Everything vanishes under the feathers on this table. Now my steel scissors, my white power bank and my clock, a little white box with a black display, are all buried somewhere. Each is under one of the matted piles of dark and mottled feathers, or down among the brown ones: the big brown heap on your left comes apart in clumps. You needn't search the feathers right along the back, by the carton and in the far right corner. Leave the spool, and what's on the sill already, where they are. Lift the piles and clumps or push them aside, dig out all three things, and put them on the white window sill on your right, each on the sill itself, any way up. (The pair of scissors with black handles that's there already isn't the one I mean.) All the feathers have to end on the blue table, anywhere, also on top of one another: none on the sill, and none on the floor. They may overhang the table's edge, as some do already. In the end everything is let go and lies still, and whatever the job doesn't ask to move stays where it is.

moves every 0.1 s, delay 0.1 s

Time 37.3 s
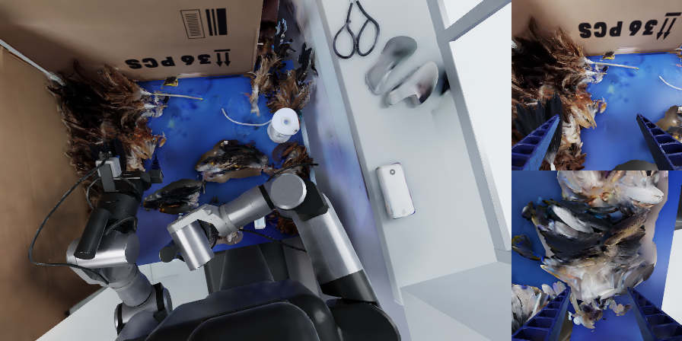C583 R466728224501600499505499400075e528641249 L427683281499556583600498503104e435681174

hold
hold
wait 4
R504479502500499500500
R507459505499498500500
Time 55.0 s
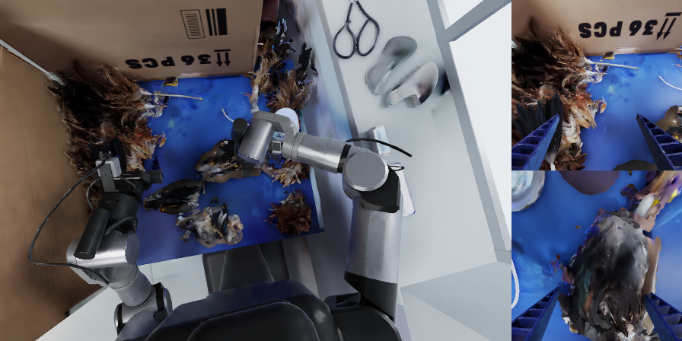C583 R505725287498600500502500400102e562624260 L427683281499556583600498503104e435681174

R500500501500500500488e501504499
R500499501500500500488
R500499500500500500488
R500499501500500500488
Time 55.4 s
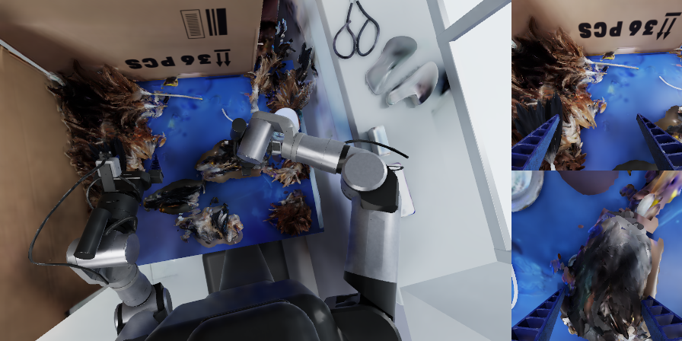C583 R505725287499600500503500400088e562625260 L427683281499556583600498503104e435681174

R500500501500500500488
R500500501500500500488
R500500500500500500494
R500500500500500500494
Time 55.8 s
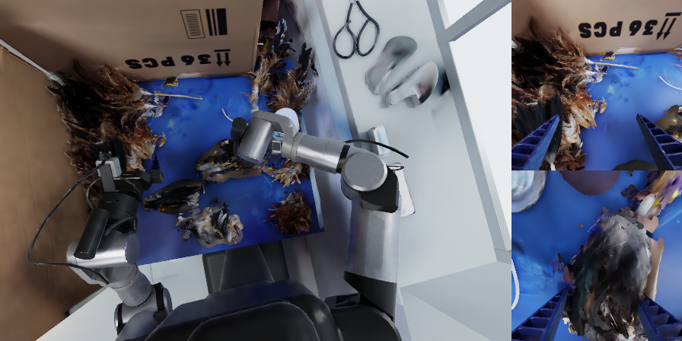C583 R505725287499600500502500400082e562624260 L427683281499556583600498503104e435681174

R500500500500500500494
R500500499500500500504
hold
hold
hold
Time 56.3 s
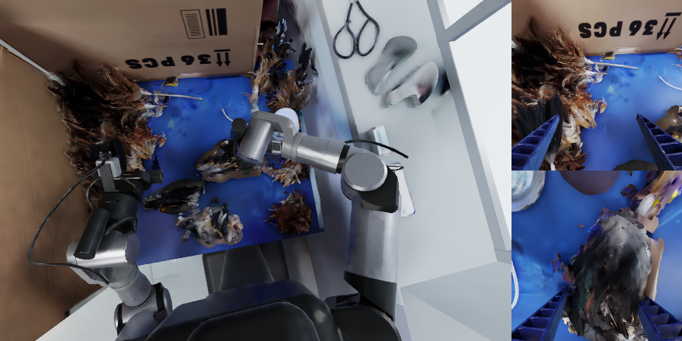C583 R505725287499600500503500400082e562625260 L427683281499556583600498503104e435681174

hold
R502483492
R504467485500502500500
R504475476501503501500
R506492468500503501500
R509502463499502500500
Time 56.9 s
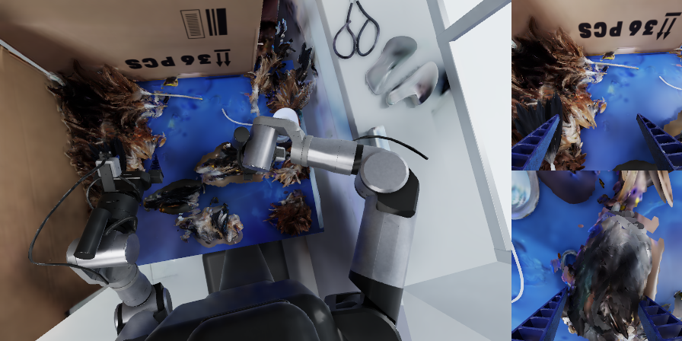C583 R507717280498600501498501400082e569619259 L427683281499556583600498503104e435681174

R509502465499503500500
R508502464499504500500e516506495
R509502464500504500500e515509495
R507503465499503500500
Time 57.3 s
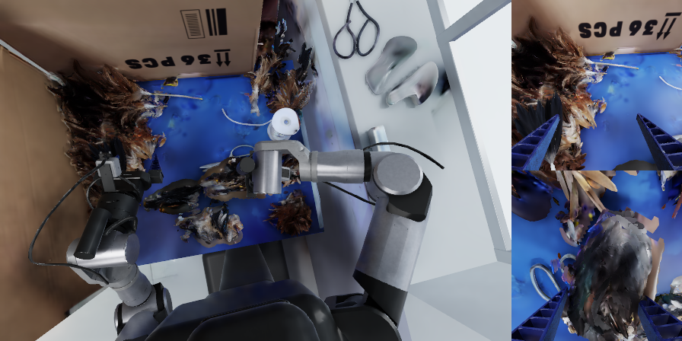C583 R510718266499600501491501400082e575619258 L427683281499556583600498503104e435681174

R506503471499502500500
R506503478500502500500
R505507485
R503511490
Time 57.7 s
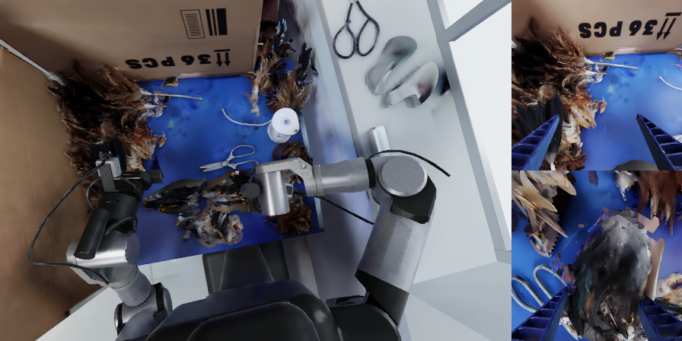C583 R512719256498600501487501401082e578621257 L427683281499556583600498503104e435681174

R502511492
R501509493499501500500
R500507495
R500506496
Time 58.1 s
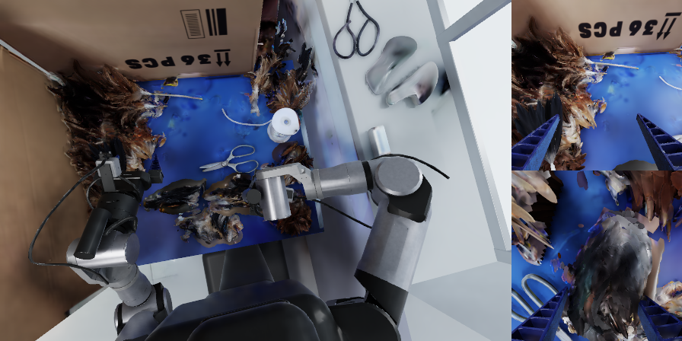C583 R513723253498600501486500401082e578623256 L427683281499556583600498503104e435681174

R501506497e502508498
R501506498e502508498
R499506499
R499505500
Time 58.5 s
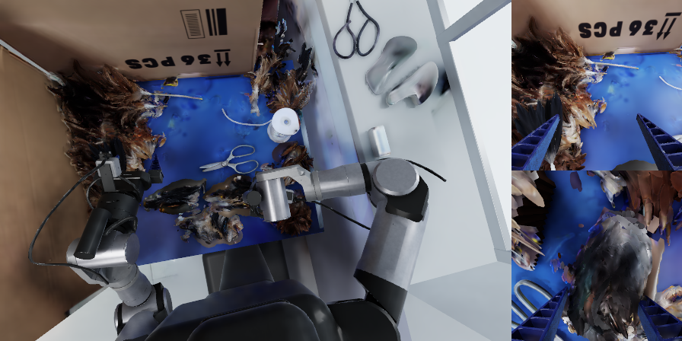C583 R514725252499600500486500401082e579625255 L427683281499556583600498503104e435681174

R499503500500500500523
R500502500500500500523
R500501500500500500515
hold
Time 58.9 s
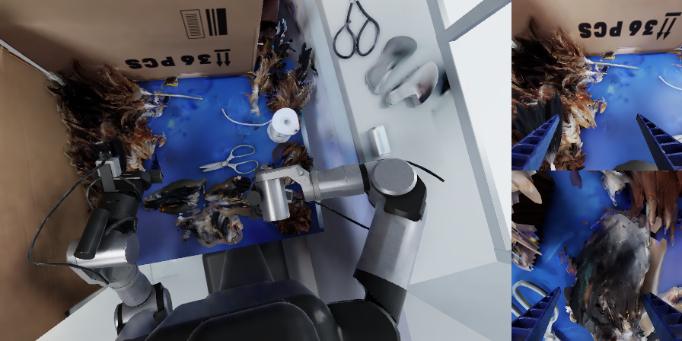C583 R513726252498600500486500401102e579626255 L427683281499556583600498503104e435681174

hold
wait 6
R498477501
R497454503
R485462517501495501494
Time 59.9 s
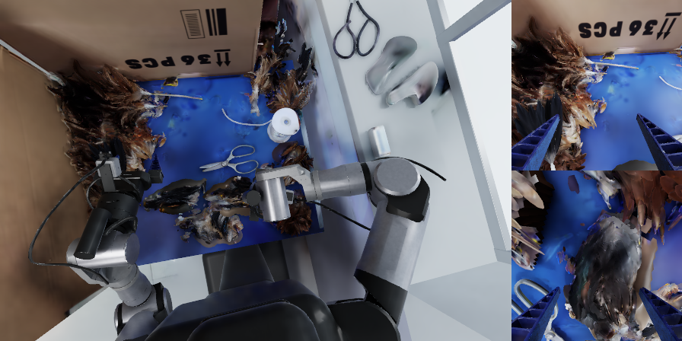C583 R514720252499600499485499401103e578624256 L427683281499556583600498503104e435681174

R478483524501490500494
R475496528501490500488e478506506
R475498528501490500488e477509505
R475500526500491500488
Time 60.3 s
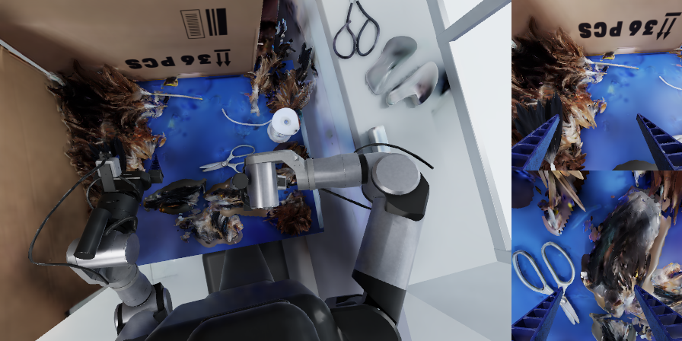C583 R506713259499600500497500400095e573620258 L427683281499556583600498503104e435681174

R475500527501492500488
R486499518501496500489
R488499515500496500488
R486500517500494499488
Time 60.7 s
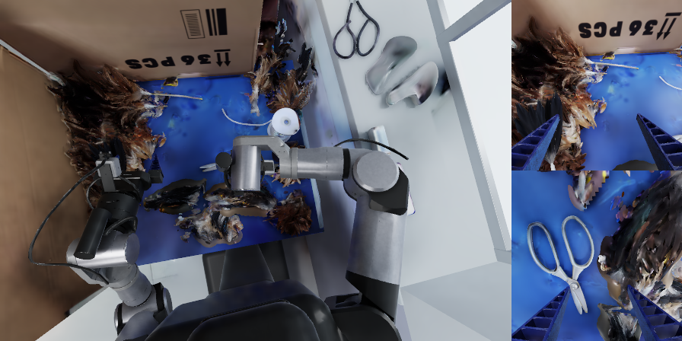C583 R497714269499600500510500400075e564622260 L427683281499556583600498503104e435681174

R484499518501495500492
R491499511
R493499508500497500490
R492499508500496500494
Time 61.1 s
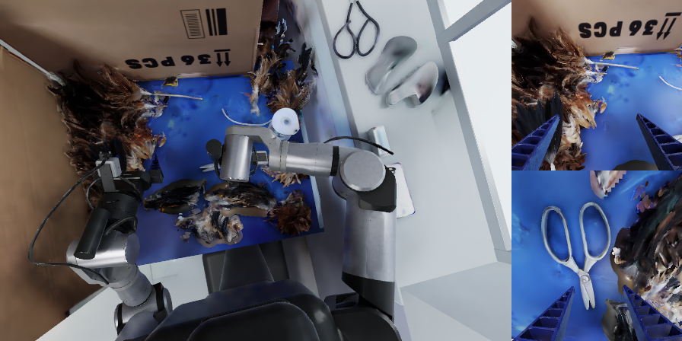C583 R493714274500600500516500401064e558623260 L427683281499556583600498503104e435681174

R492499509500497500494
R494499508
R494499506500499500500
R495499505501498500500
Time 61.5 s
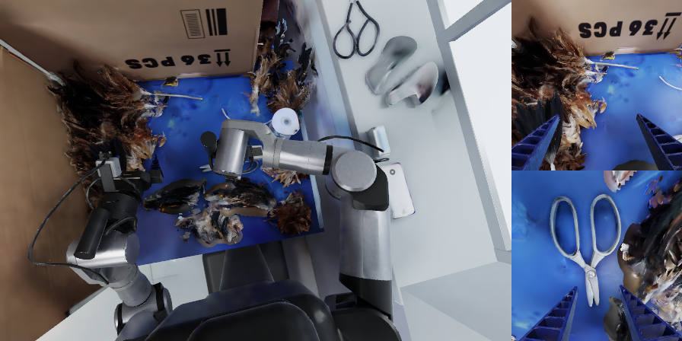C583 R490714277500600499519500402056e554624260 L427683281499556583600498503104e435681174

R495499505
R496499505500498500500
R496499505
R497498504
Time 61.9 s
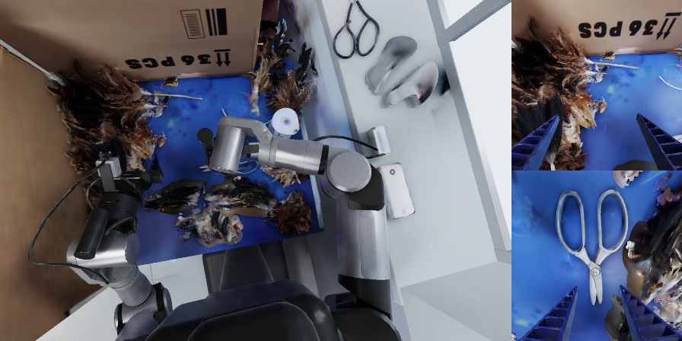C583 R488714279500600500522500402056e552624260 L427683281499556583600498503104e435681174

R499498502
hold
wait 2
R499511501500499500495
R498520502500499500495
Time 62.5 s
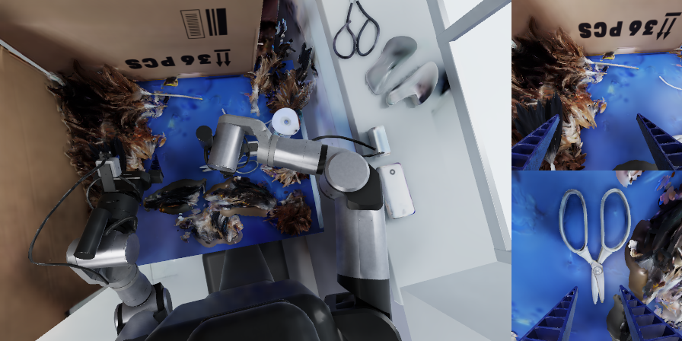C583 R488715279500600500522500403055e551624260 L427683281499556583600498503104e435681174

R500521500
R501517501
R501516501
R501514500
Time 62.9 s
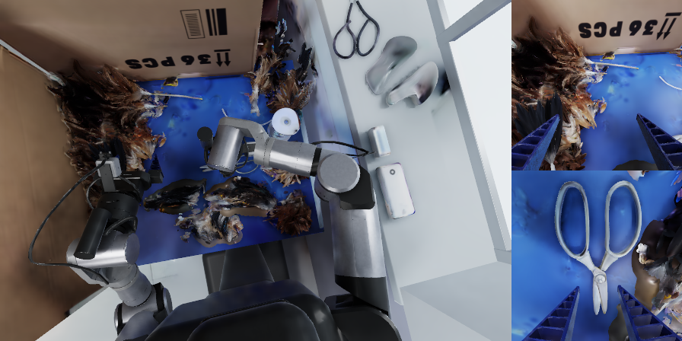C583 R487721280500600500523500403052e549628259 L427683281499556583600498503104e435681174

R501511500
R500509500
R501508500
R501507500
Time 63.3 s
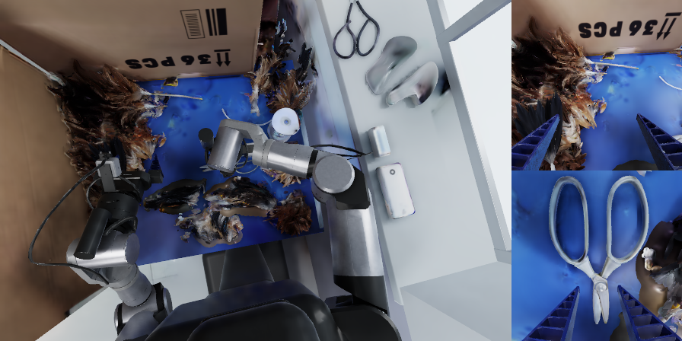C583 R487726280500600500523500403052e548630259 L427683281499556583600498503104e435681174

R501504500
R500504499
R500506500
R501507499
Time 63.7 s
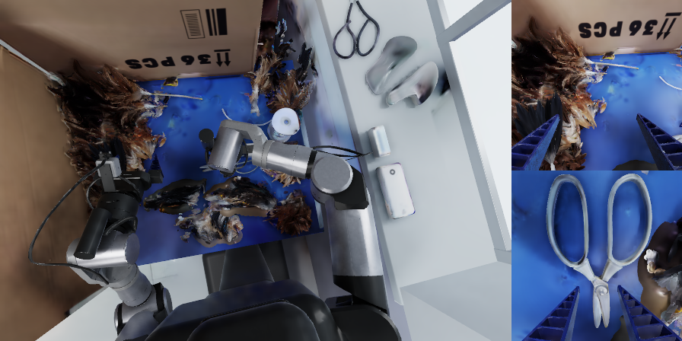C583 R487727280500600500523500403052e548631258 L427683281499556583600498503104e435681174

R501504500501500499460
R500502500500499500460
R500500499500499500462
R500500500500500500481
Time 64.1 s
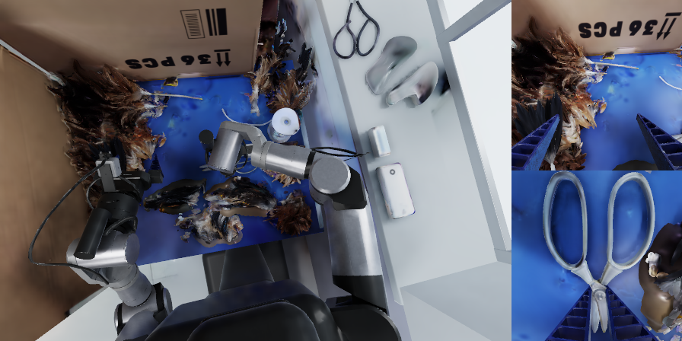C583 R487729280500600500524500403019e547632258 L427683281499556583600498503104e435681174

R500500500500500500482
R501500500500500500482
R500500500
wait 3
R500477500
R500453500
R500440503
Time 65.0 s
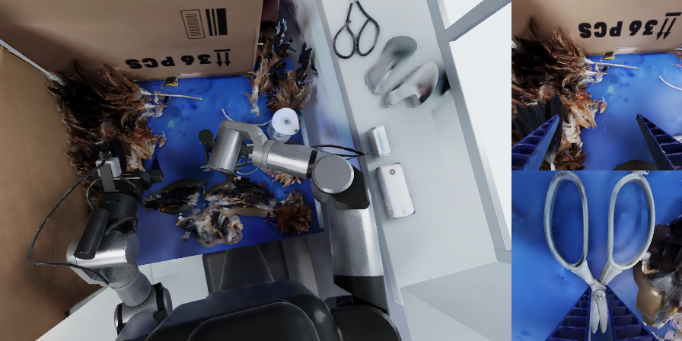C583 R488723279501600499523499403019e549629259 L427683281499556583600498503104e435681174

R503442500
R520450499501493500490
R534458497501487501490e540484500
R544464496500485500490e546488496
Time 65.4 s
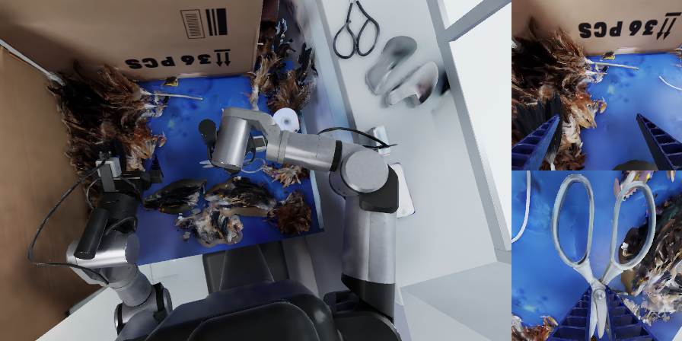C583 R491703279500600500527500404019e556618261 L427683281499556583600498503104e435681174

R543467494500485501490
R544467496500485501490
R545467495500485500490
R545466496501486500490
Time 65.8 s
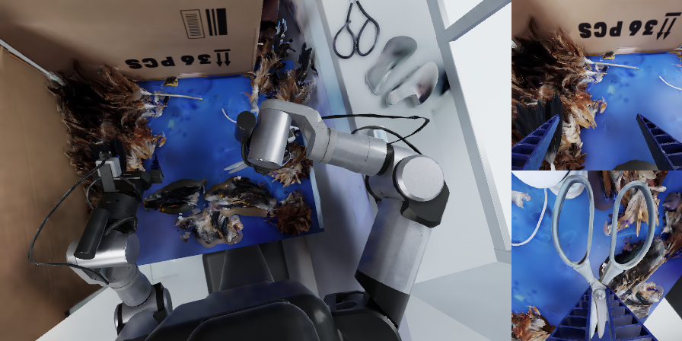C583 R513688277500600500550500413019e576610257 L427683281499556583600498503104e435681174

R545466496501485500490
R545467496500485500490
R545467496500486500490e533486478
R546467497501486500490
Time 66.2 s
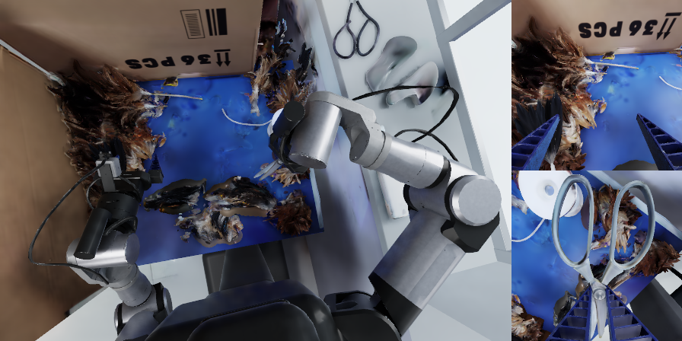C583 R532674275500600500568499427019e591603250 L427683281499556583600498503104e435681174

R545467496501486500490
R539473498500489500490
R533480499500491500490
R520489500500495500490
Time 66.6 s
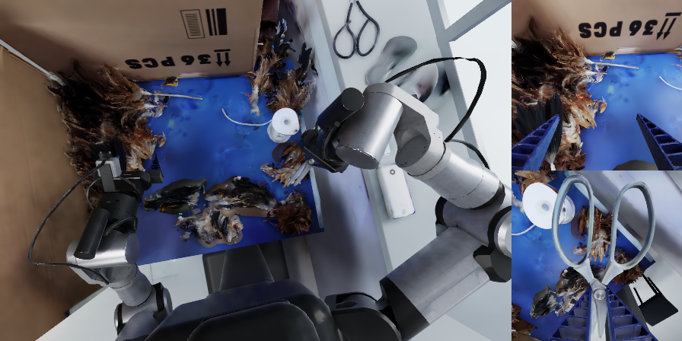C583 R549662274500600500581500442019e602597240 L427683281499556583600498503104e435681174

R521491500501495500490
R528489499500491501490
R535489500500491500490
R534492502500492500490
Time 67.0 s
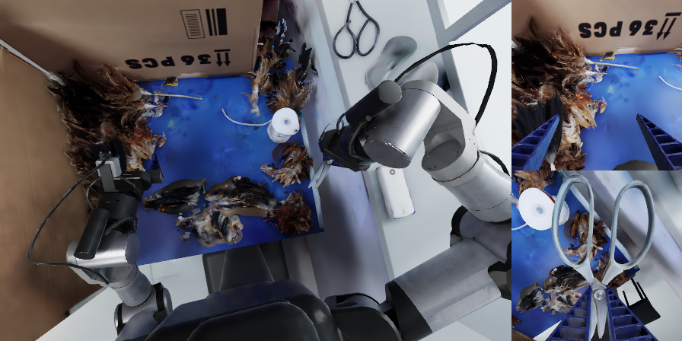C583 R558659273500600500587500450019e606595235 L427683281499556583600498503104e435681174

R534496502500492500490
R535497502500492500490
R535498502500492500490
R536499502500493500490
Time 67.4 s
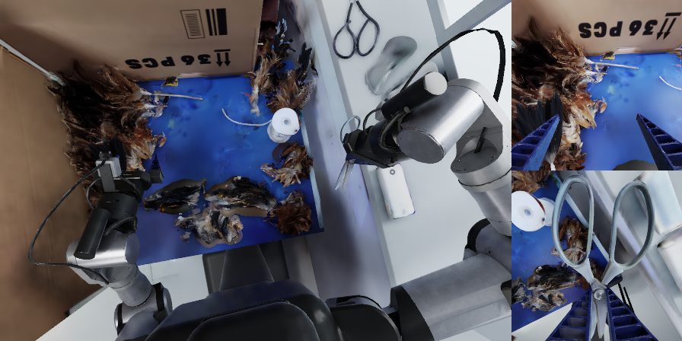C583 R574656274500600500593500464019e611592227 L427683281499556583600498503104e435681174

R536500502500493500490
R536500502500492500490
R535500503500492500490
R536500503500493500490
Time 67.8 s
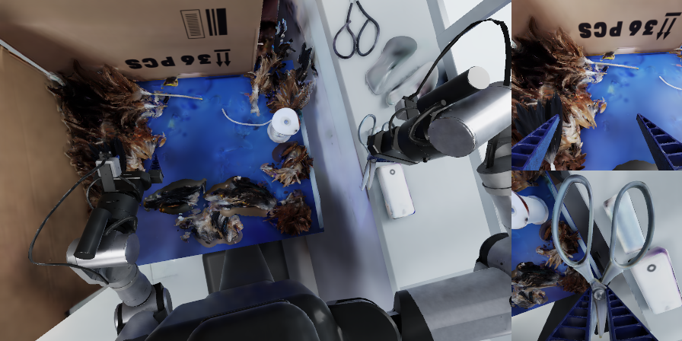C583 R588656275500600500597500477019e613590221 L427683281499556583600498503104e435681174

R536499503501493500490
R536499502501493500490
R536499502500492500490
R537500502500492499490
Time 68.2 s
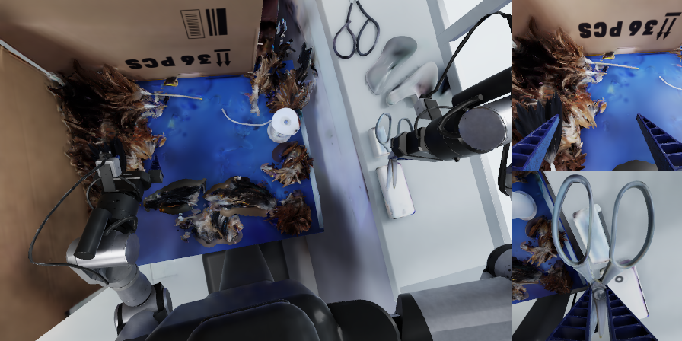C583 R602656275499600500600501490019e615589217 L427683281499556583600498503104e435681174

R537500502500493499490
R536499502500493500490
R536501502500492500490
R535503502500491500490
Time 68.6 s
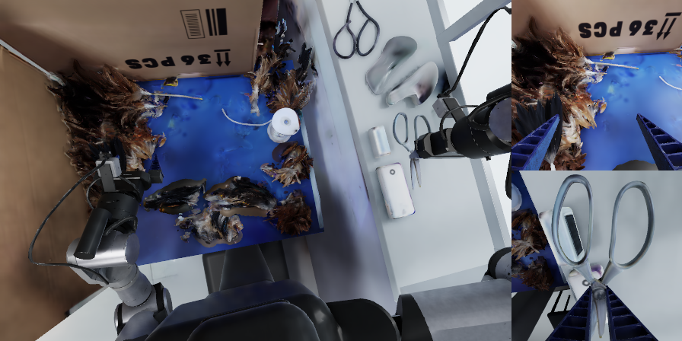C583 R617656276500600500600500504019e615590217 L427683281499556583600498503104e435681174

R533510502500493500490
R531515503500495500490
R524522502500495500490
R516524501500496500490
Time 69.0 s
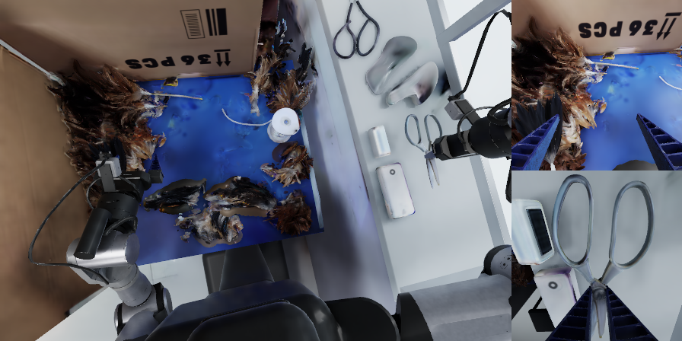C583 R629660277500600500599500515019e615591219 L427683281499556583600498503104e435681174

R510520500
R505516500
R503514500
R502513500
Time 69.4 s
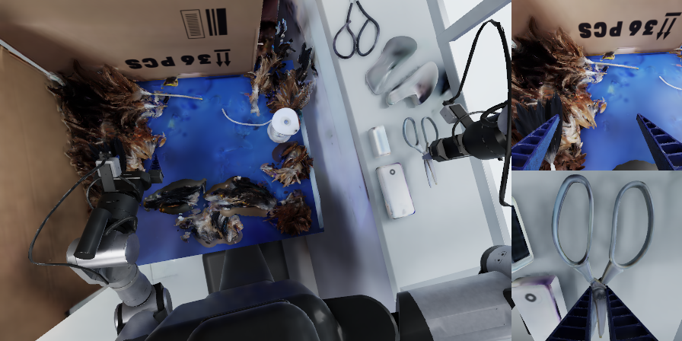C583 R634668278500600501598500518019e615593220 L427683281499556583600498503104e435681174

R501511500
R500509500
R501507500
R500506500
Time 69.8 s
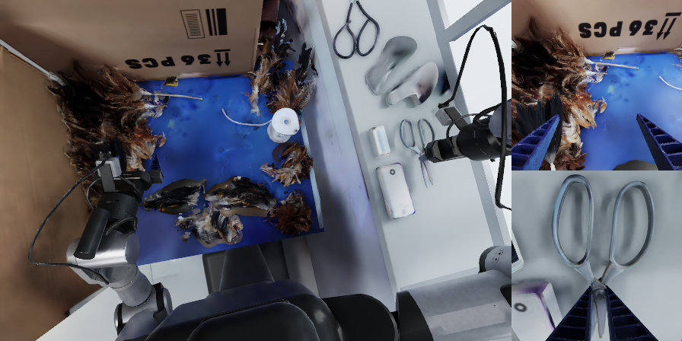C583 R634672278500600500598500518019e615594220 L427683281499556583600498503104e435681174

R500505500
R500506499
R500507499
R499506499
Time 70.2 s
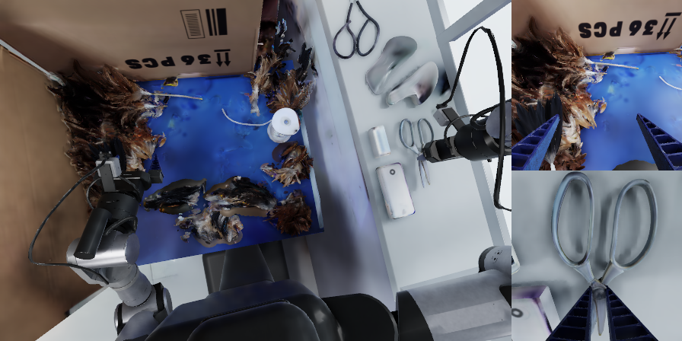C583 R635674278500600501598500518019e615595220 L427683281499556583600498503104e435681174

R499504499
R499502499
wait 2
R500501500499499500532
R500501500499499500532
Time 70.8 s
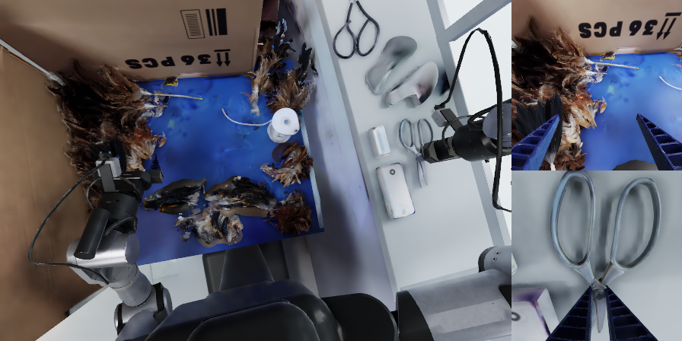C583 R635675278500600501598500518019e615595220 L427683281499556583600498503104e435681174

R500500500500500500526
R500499500501500500507
hold
hold
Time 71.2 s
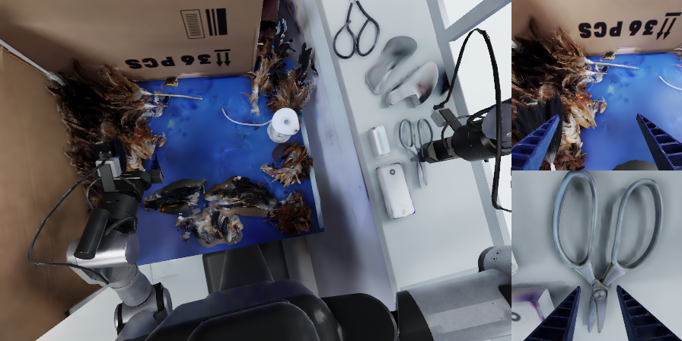C583 R634675278500600501598500519049e615595220 L427683281499556583600498503104e435681174

hold
R500488500500500500519
R500475501500500500519
R500468504501500500528
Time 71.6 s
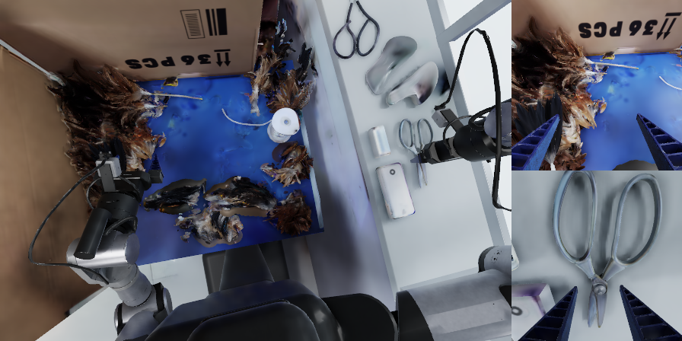C583 R634674277500600499598500519057e615595220 L427683281499556583600498503104e435681174

R500468503501500500519
R499468503501500500528
R498468504501500500520
R498482504501499501511
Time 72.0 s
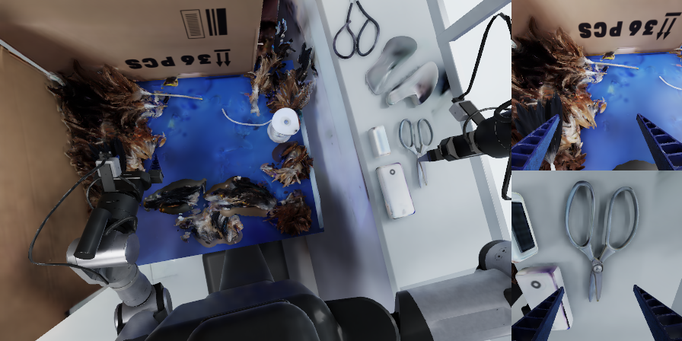C583 R635660277501600499598500518097e614593221 L427683281499556583600498503104e435681174

R498494504
hold
hold
hold
